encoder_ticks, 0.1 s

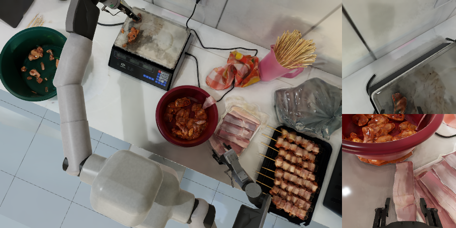R joints -68 40 55 -133 27 21 58, 241 -277 37, 45 56 -69, 79 -61 2, 54. L joints -96 30 85 -26 -28 53 -71, 661 335 162, 34 -26 -90, -52 -85 5, 60. Camera 190 -41 1078, 11 4 -99, 38 -93 0
1272,2503,2668,534,2356,2288,2708,54,960,2391,3012,1749,1729,2646,1239,60

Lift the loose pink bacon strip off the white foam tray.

1273,2503,2670,533,2357,2290,2709,49,960,2391,3012,1749,1729,2646,1239,62
